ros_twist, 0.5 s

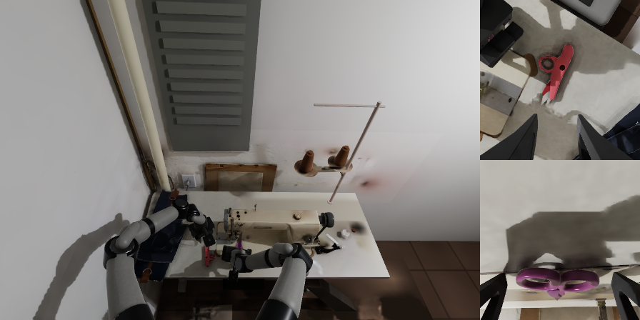R 447 -83 14, 54 -9 -84, 15 99 0, 88. L 445 72 152, -17 -8 -98, -47 88 1, 34. Camera -100 -53 1207, 71 -3 -71, 0 -100 3

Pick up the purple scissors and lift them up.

right_twist: {linear: {x: 0.001, y: 0.004, z: 0.002}, angular: {x: 0.00, y: -0.02, z: 0.00}}
right_gripper: {position: 0.048}
left_twist: {linear: {x: -0.001, y: 0.002, z: -0.002}, angular: {x: 0.00, y: 0.01, z: -0.01}}
left_gripper: {position: 0.035}
